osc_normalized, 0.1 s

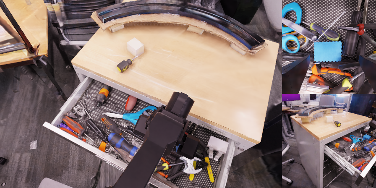R 319 -11 -33, 27 0 -96, 2 -100 1, 77. Camera 107 -30 591, 45 23 -87, 46 -89 0

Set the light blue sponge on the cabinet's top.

[-0.004, 0.000, -0.005, 0.007, 0.006, 0.007, -0.79]
